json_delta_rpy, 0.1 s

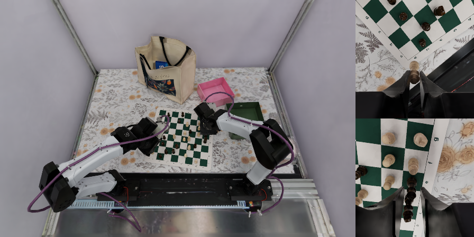R 277 -125 45, 42 -1 -91, -1 -100 0, 27. L 157 146 116, 31 -31 -90, -71 -71 1, 15. Camera -175 6 964, 50 2 -86, 0 -100 -2

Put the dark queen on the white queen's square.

{"right": {"position": {"x": -0.1, "y": -0.4, "z": 6.6}, "grip": 0.32}, "left": {"position": {"x": 4.7, "y": -4.3, "z": 0.4}, "rotation": {"roll": -0.1, "pitch": -0.2, "yaw": 0.1}, "grip": 0.00}}
